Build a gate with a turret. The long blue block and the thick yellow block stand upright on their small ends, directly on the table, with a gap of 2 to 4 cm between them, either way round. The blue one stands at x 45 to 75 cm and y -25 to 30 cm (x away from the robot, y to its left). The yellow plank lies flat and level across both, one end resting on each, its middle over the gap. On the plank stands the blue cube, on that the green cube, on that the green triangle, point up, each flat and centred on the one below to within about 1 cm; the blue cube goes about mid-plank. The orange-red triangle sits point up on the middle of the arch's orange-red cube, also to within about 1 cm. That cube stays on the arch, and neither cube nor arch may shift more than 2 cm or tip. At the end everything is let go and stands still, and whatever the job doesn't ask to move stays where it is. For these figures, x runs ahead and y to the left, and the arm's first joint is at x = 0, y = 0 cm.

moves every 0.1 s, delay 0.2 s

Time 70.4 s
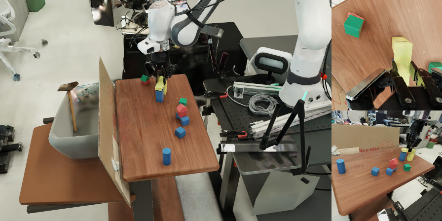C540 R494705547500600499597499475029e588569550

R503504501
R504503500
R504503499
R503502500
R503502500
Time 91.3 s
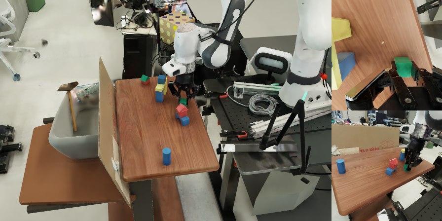C540 R518719530500600500597500475030e591566543

R501502499500500500470
R501502499500500500470
R501502499
R501502499
R501502499
R501502499
R501502499
R501502499
R501502499
R501502499
R501502499
R501502499
R501502499
R501502499
R504495500
R506488500
R505468502
R505448503
R493426509
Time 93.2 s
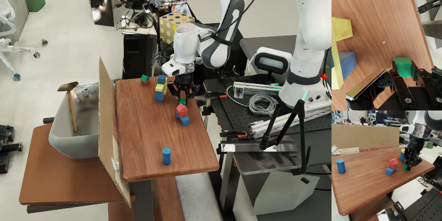C540 R518719530500600500597500475029e591566542

R482411516500498499490
R469416525
R461427531499497498490
R462450534499497497490
R464468534500496497490
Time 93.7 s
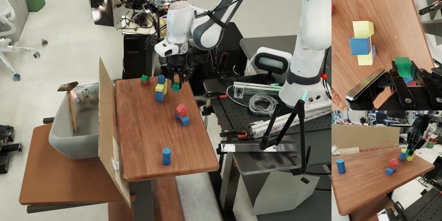C540 R510699533499600500596501473029e601560541

R471485530500496497490
R476496525500495497490
R483505519501495497490
R489508515501495498490
R494508511501496498490
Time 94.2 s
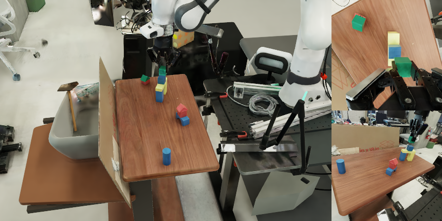C540 R496687544499600500597501474029e600561544

R497506509501497499490
R501501506501497500490
R504498504
R504495504
R504494504
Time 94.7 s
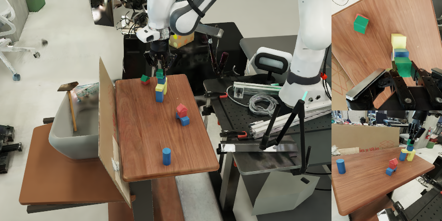C540 R494692546500600499597499475029e594564546

R504494504
R504494504
R505494503
R505494503
R504497502
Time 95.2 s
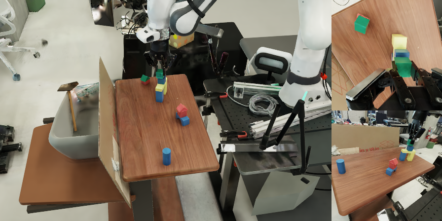C540 R493692546500600500597500477029e594564546

R502501501
R501504500
R500507500
R501505500
R501504499
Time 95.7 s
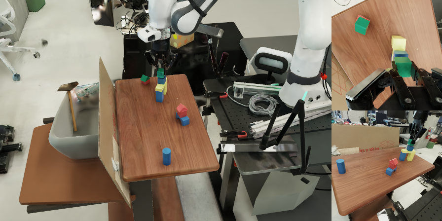C540 R494692547500600500598500478029e595564546

R500503499
R499502499
R499502500
R499502500
hold
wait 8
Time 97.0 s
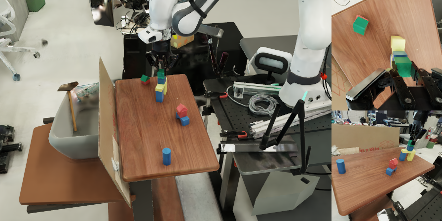C540 R495693547500600500598500478029e595564546

hold
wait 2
R499500500500501499536
R499502500500501499536
R499502500500501499536
R499501500500501499528
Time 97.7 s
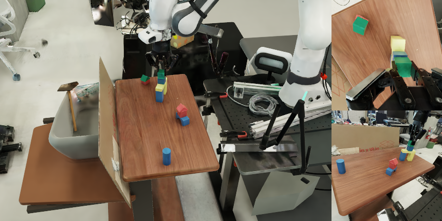C540 R495693547500600500598500478033e595564546

R500497500500501499518
R500494500500500499508
R499484501
R499474502
R486466514499500498500
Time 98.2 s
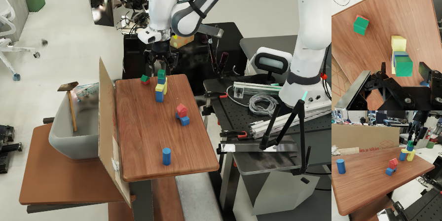C540 R494693547499600500597501478065e595564546

R473461525
R461477540498509498500
R453497551498518498500
R456528548498526499500
R461550541498530499500
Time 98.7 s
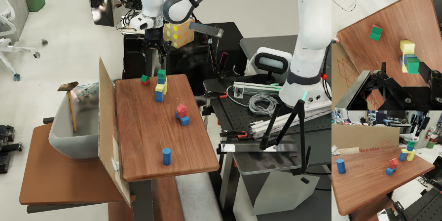C540 R486682556499600502596502472065e593565548

R473556525498525499500
R479552514499520500500
R488535503499512500500
R495520497499506500500
R497507495
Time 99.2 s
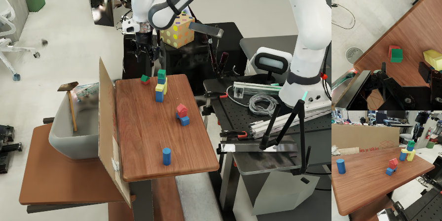C540 R476698571500600501583500444065e581577554

R498499495
R498497495
R498497495
R498498495
R499498495
R499498496
R500498497
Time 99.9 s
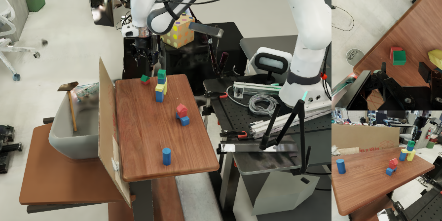C540 R475702571500600501581500441065e579580555

R500498499
hold
R501498500
hold
hold
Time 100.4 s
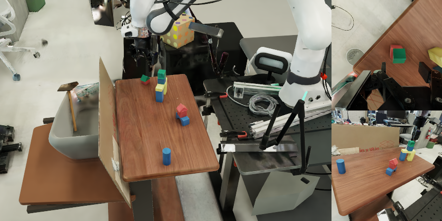C540 R475702570500600500581500441065e579580554

hold
hold
R502500500
R502500499
R502501499
R502501499
R502501500
R502501500
R502500500
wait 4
R499506500
R497512501
R497523501
R495533502501500501500
R494537503
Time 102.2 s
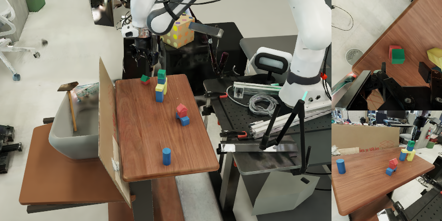C540 R476702570501600500581500441065e579580554

R493537504
R494528502
R496519501501500500500
R495511501
R494507501
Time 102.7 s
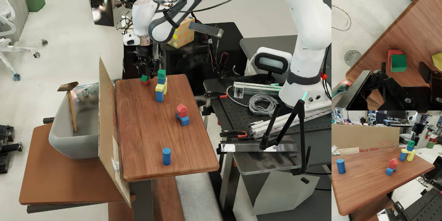C540 R477712570501600499581499441065e576583555

R493505502
R493505502
R494506502501500501460
R494505502501500501460
R494505502501500501460
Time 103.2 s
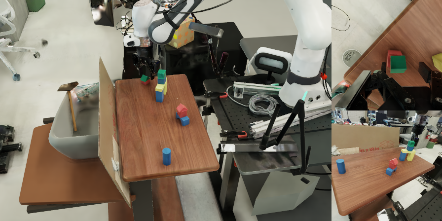C540 R477713569501600499581499441064e575584555

R495504502501500500460
R496502502501500500460
R497501502501500500468
R500501501501500500470
R501501501500500500470
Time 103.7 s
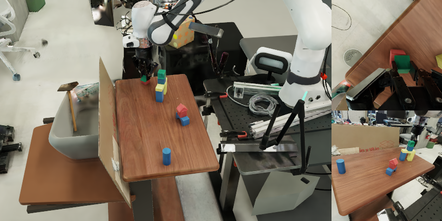C540 R475714570500600500581500441029e575585555

R502501500500501499470
hold
hold
hold
hold
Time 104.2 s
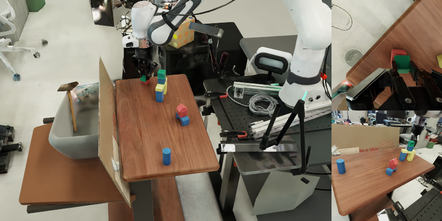C540 R475714570500600500581500441029e574585555

hold
hold
hold
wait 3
R503495499
R505489499
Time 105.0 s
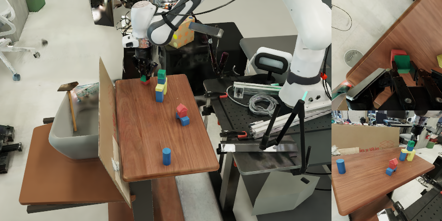C540 R475714570500600500581500441029e574585555

R508471497
R510454494499499500490
R515431488499496501490
R521415482499493502490
R532415470498488502490
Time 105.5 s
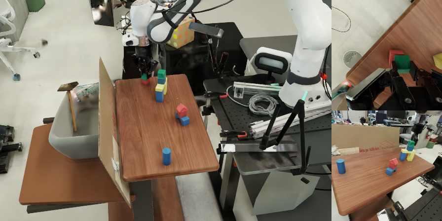C540 R476712570502600500581499441029e575584555

R541421462498483502490
R546441458498480501490
R546457457498479502490
R542474461497481502490
R537485465497482502490
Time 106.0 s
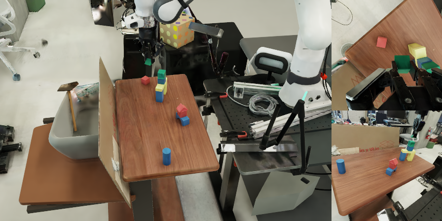C540 R483685560502600502589499454029e589569549

R529493472497484503490
R522498477497486504490
R515502483497488504490
R510504487498491504490
R505504491498493504490
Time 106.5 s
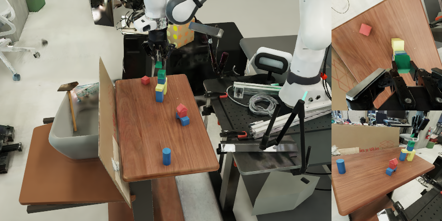C540 R493683549503600502596497472029e597562545

R502503493498495504490
R500500495498497504490
R498498496499498504490
R497497496499498504490
R497496496499498503490
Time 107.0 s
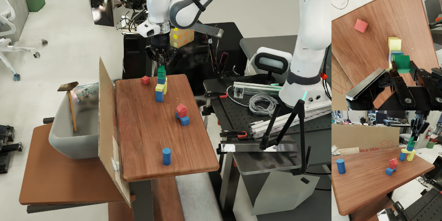C540 R495686548503600502597497476029e597562545

R497496496499498503490
R497496496499498503490
R498496496499498503490
R500496497499498502490
R502499498
R502502499
R502504499
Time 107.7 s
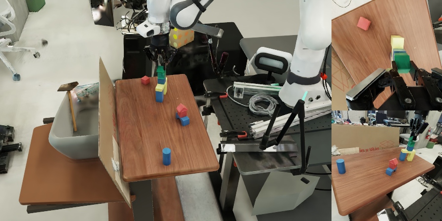C540 R494686547501600501598499478029e597562545

R502505500
R502503500
R502502500
hold
hold
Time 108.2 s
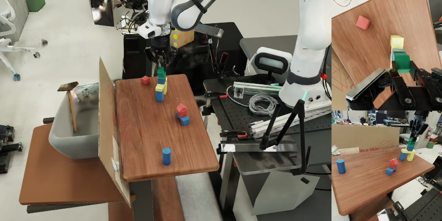C540 R495687547500600501598500479029e597562545

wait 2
R500500500499501500536
R500500500499501500536
R500500501499500500536
R500500501500500500528
R501493501500500500518
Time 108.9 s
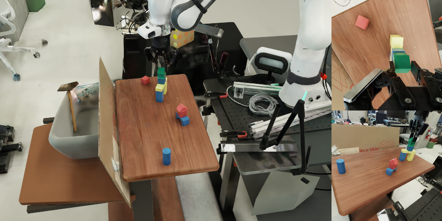C540 R495687546500600501598500478042e597562545

R502487501500500500509
R502472501
R502459500
R503451500
R502448500499500498500
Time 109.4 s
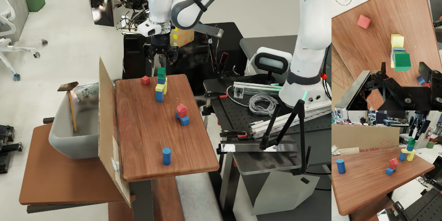C540 R494684547499600500598501478066e599561544

R502455499
R502463499
R502477500
R502488500501500498500
R502495500
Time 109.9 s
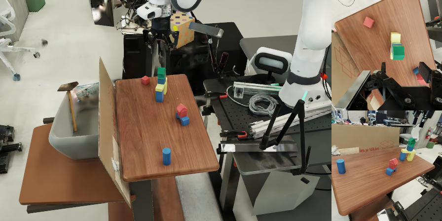C540 R494668547499600500598501478066e606558542

R502497500
R502497500
R502497500
R501497500
R500497501
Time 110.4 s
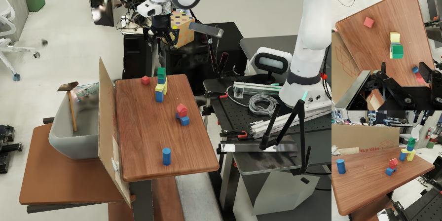C540 R495667547499600500598501478066e607557542

R499499502
R499500502
R499501502
R499501501
hold
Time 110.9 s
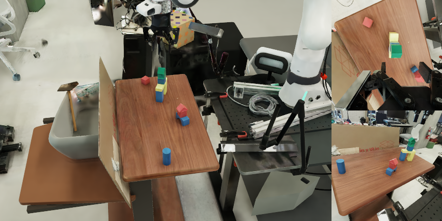C540 R495666547500600500598500479066e607557542

hold
hold
hold
hold
hold
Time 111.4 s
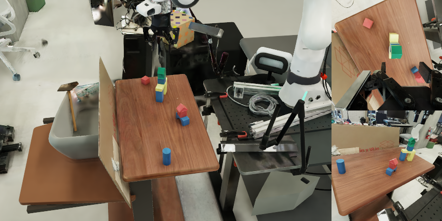C540 R495666547500600501598500478066e607557542

hold
hold
hold
hold
hold
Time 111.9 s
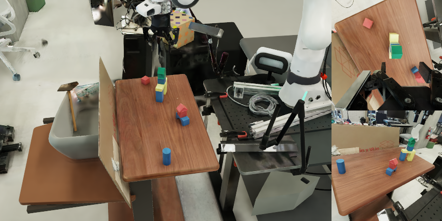C540 R495666547500600500598500478066e606557542

hold
hold
hold
hold
hold
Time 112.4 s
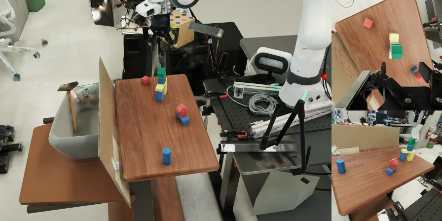C540 R495666547500600500598500478066e606557542

done
